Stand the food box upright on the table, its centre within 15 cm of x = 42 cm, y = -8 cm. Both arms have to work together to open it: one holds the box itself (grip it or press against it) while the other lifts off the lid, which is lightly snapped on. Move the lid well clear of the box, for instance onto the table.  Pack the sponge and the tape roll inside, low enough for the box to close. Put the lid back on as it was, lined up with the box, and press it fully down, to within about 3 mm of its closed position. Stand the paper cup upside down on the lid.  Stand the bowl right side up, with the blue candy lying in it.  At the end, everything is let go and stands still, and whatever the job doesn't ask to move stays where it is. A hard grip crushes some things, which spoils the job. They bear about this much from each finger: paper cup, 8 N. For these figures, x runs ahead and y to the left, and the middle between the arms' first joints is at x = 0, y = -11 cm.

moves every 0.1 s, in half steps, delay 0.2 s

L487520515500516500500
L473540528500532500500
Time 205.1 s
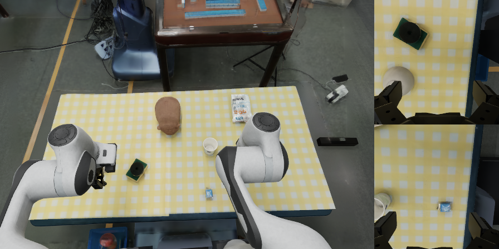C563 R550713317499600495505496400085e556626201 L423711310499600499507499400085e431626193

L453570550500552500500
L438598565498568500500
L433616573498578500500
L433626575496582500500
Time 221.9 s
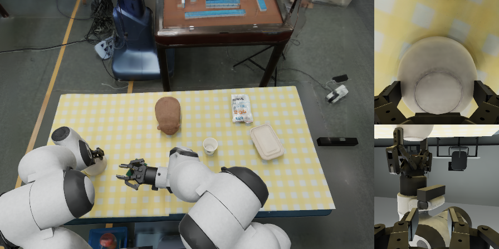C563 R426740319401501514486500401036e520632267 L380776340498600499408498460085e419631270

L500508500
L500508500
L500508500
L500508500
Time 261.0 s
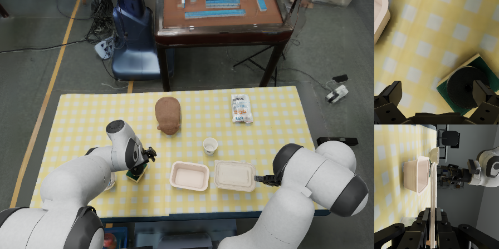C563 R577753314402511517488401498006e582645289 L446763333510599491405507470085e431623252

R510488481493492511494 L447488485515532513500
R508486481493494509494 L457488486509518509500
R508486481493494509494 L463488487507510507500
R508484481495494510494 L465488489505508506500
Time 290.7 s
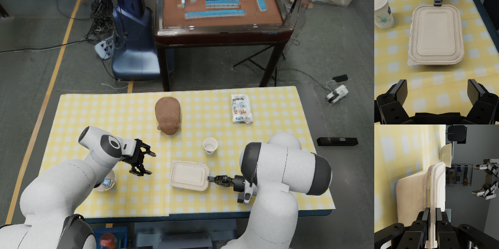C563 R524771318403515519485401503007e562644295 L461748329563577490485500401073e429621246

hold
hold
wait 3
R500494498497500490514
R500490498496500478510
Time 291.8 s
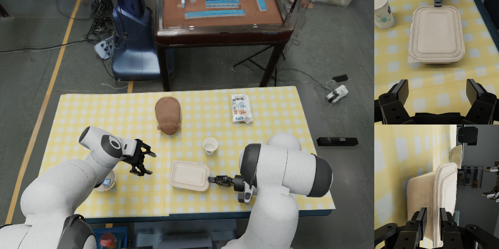C563 R525773318405525518475403503017e561642292 L462749329562578490485500401061e430621246

R512474495496504502512 L667528474506498525482
R531470491497504506500 L671528473506498525491
R549466488495504506500 L651530477504498522500
R562464481493502507500 L630536483502498520500
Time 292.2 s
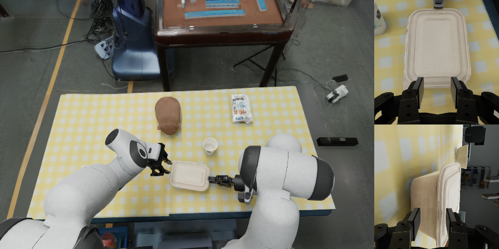C563 R527774318406528519472404505032e561640290 L485754325550586492484500401033e435621246

R588448478474504518500 L585552493499498514500
R614434478456506526500 L552566504497498508500
R633426495435508533540 L525568514
R641426512423510535540 L512568519
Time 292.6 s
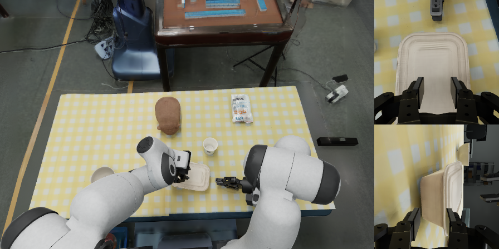C563 R539772315406528519474405515032e565640289 L501758320542591495485501401033e440622248

R602440545409508532540 L510554519
R562458570401506528540 L515542517
R509476603395500525532 L517536516
R473486626391498525522 L517534514501502494500
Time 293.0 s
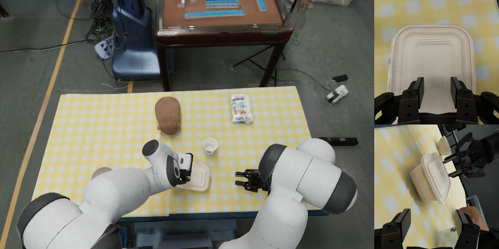C563 R558763320405524520490416554063e571641289 L501766321539592494486499401033e442624254

R455492645392498523513 L517540514501502494500
R450496656392500521500 L517544512499502494500
R451506646392502521500 L517538512499502494500
R456512635394504521500 L515538509499502494500
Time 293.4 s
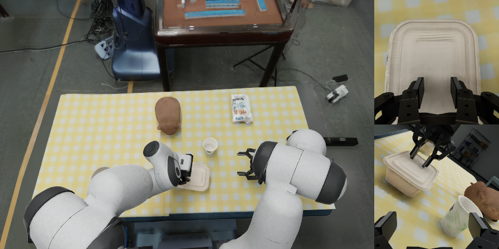C563 R554762340403524510498455589085e569646295 L501768321540592495486500401033e443626257

R459534599424502518500 L515538509
R460550569453498514500 L513538507
R465552535475498512500 L513506507
R470546518487498511500 L511474507
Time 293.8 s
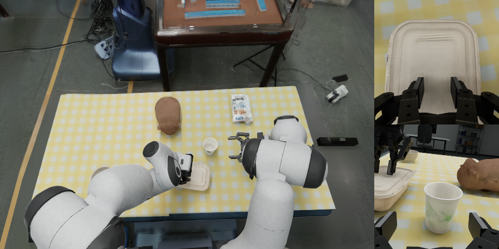C563 R547766358402522504503494600085e565655302 L501768322540591495486501401033e443626257

R483524509491498509500 L485446511497502492540
R491504507495498508500 L455418512495502488540
R499488510497498506500 L404414518492502479540
R499478512499498506500 L360422518492504473540
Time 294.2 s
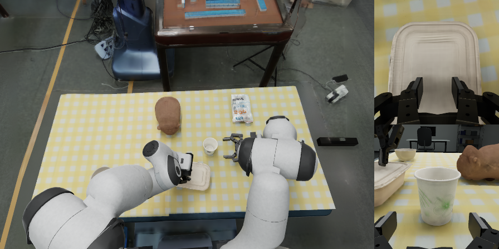C563 R543775358402520503503499600085e565661307 L501764323542591496487501401045e441624254

R499476510499498506500e492504503 L332436516493506469532
R499478508497498506500e490504503 L326448511495506467523
R500480504497498506500 L353456505495506469515
R500488502 L379462504496506472506
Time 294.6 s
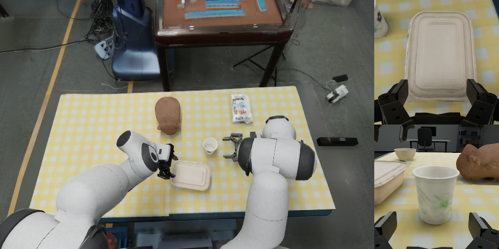C563 R543774359402519503502499600085e565662307 L478754328553585493488500401079e435621247

L422470499498508478500
L454476500499508484500
R500504498 L482482502499508488500
R500504498 L498484502501510492500
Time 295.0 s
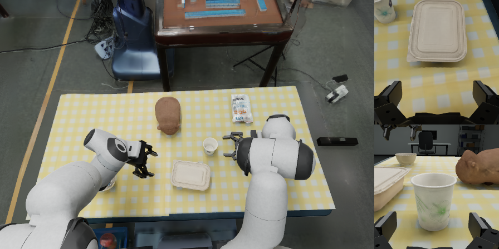C563 R543772360402517502502500600085e564662308 L461751328561579493489499401085e430621246

L502486502501508494500
L502488502501508494500
L502488502501508494500
L502488502501508494500
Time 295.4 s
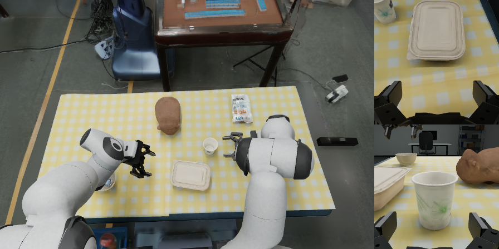C563 R543772360402517501502501600085e564663308 L461750328562578492489499401085e429621246

L500490504501506494500
L496494504
L496498502
L498502502
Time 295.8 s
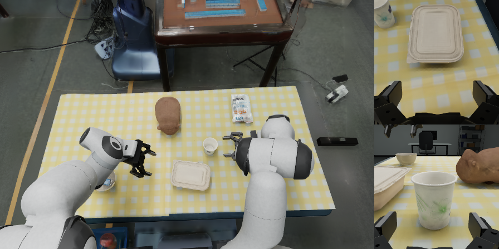C563 R543772360402517501502500600085e564663308 L461749329563577491486500401085e429621246

L502504500
L504506500
L504506500
L502506502
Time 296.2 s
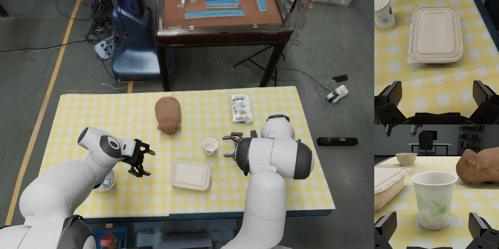C563 R543772360402517501502500600085e564663308 L461748329564576491485500401085e429621246

L500504502
L500502504
L500502504
hold
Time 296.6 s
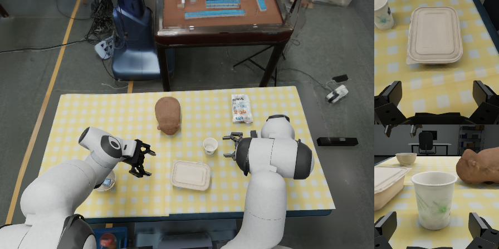C563 R543772360402517501502500600085e564663308 L461749328564576490485500401085e429621246

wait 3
R478502500
R454504500
R436508500
R424512499
R422516497
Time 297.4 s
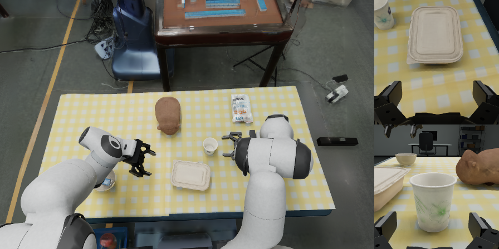C563 R540772360401516501501500600085e562663308 L461749329564576490485500401085e429621247

R426516496
R434514496
R438512497
R454508496500504496500
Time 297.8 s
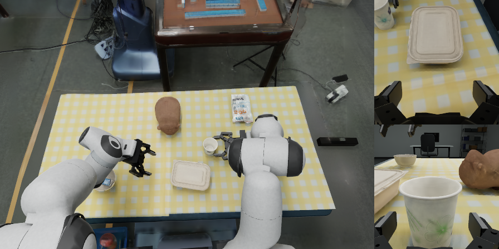C563 R529774361401516500500500600085e557663309 L461749329564576490485500401085e429621247

R466506495500504496500
R476502496500504496500
R482502496500506496500
R488500497502506496500
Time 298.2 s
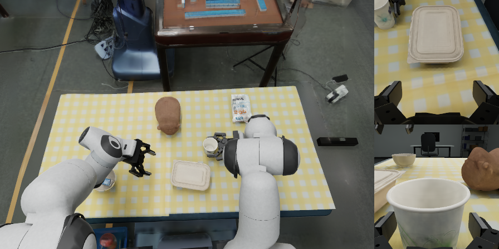C563 R522776360401516499500501600085e554663309 L461749329564577490485500401085e429621247

R492500497
R494498495500504496477
R496498498500504496477
R496500498500504496480
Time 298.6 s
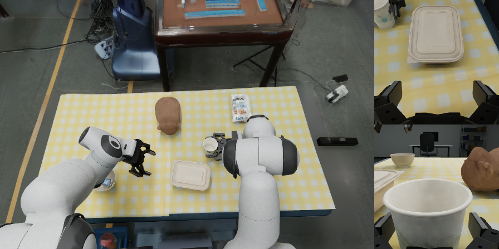C563 R521776361401516500500500600081e554663308 L461749329564577490485500401085e429621247

R496500498500504496490
R494498495
R496498496
R498476498
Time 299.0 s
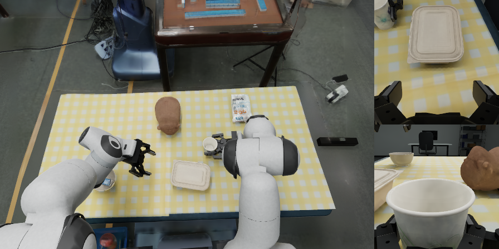C563 R521776360402518501502500600062e554661308 L461749329564577490485500401085e429621247

R502452500
R504422502518498502500
R504400502532494501500
R501390490556492501500
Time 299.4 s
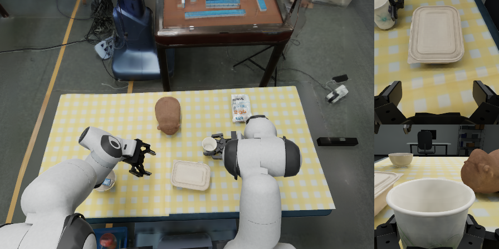C563 R520772360402517503502498600062e554657305 L461749329564576491485500401085e429621247

R496388474574488498500
R490414457599486497500
R485438446615484494500
R477462438625482493500
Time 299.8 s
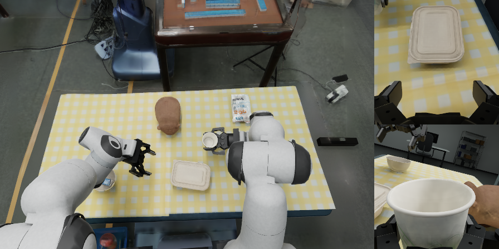C563 R519756361401514506501464593062e554647298 L461749329564576491485500401085e429621247

R474474433629482493500
R472482433631484493500
R467484435633486493500
R465486439635488494500
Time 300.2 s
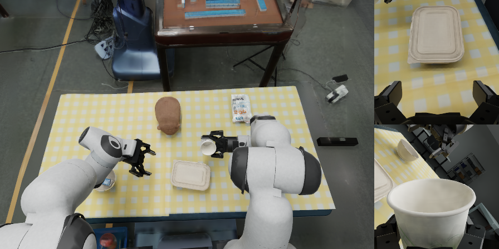C563 R515751352401513507493415551062e554640291 L461749329564576491485500401085e429621247

R463486441635488496500
R463490443635490494500
R465494445635492492500e505478470
R464498447635496490500e504480472
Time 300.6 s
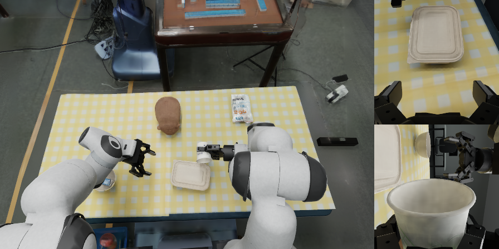C563 R509749342401510509489402485062e553636287 L461749329564576490485500401085e429621247

R464498447635496490500
R469498445635498490500
R469500445635498492500
R472502451623498493500
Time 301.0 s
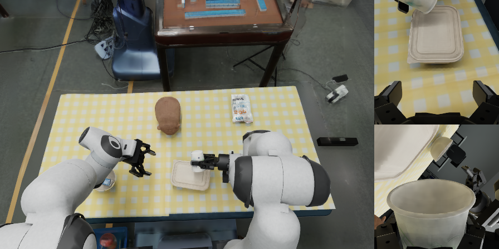C563 R503750332401508511486435425062e553634284 L461749329564576490485500401085e429621247

R475502460609498493500
R482500476579498497500
R489496491554500499500
R494492503532500501500
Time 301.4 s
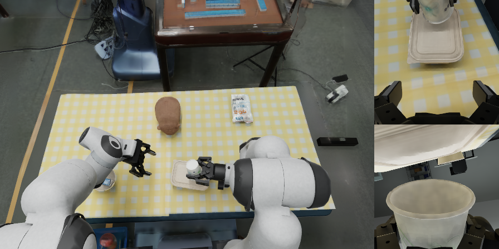C563 R499752323401506513486486402062e553633282 L461749329564576490485500401085e429621247

R497490512518500504500
R499490514510500505500
R499490514506500505500
R499490514504500504500
